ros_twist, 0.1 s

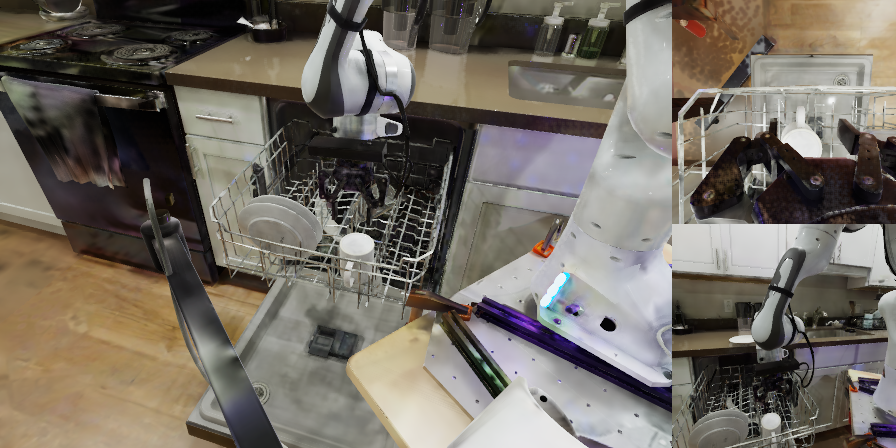R 389 152 -115, -21 17 -96, 77 64 -5, 65. Camera -160 548 387, 67 -43 -61, -54 -84 0

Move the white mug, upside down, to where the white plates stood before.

finished: true
